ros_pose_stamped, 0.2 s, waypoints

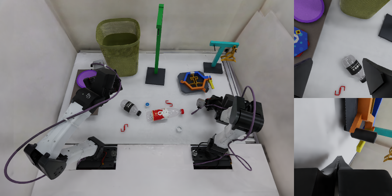R 346 -383 27, 85 19 -49, 50 1 87, 0. L 271 236 263, 83 18 -53, 29 -95 12, 90. Camera -190 44 943, 50 -1 -87, -1 -100 0
right_pose: {position: {x: 0.3463, y: -0.3828, z: 0.0271}, orientation: {x: 0.573, y: 0.645, z: 0.409, w: 0.297}}
right_gripper: {position: 0.0000}
left_pose: {position: {x: 0.2710, y: 0.2361, z: 0.2634}, orientation: {x: -0.861, y: -0.157, z: -0.484, w: 0.018}}
left_gripper: {position: 0.0898}

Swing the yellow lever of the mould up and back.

right_pose: {position: {x: 0.3553, y: -0.3852, z: 0.0303}, orientation: {x: 0.545, y: 0.654, z: 0.418, w: 0.316}}
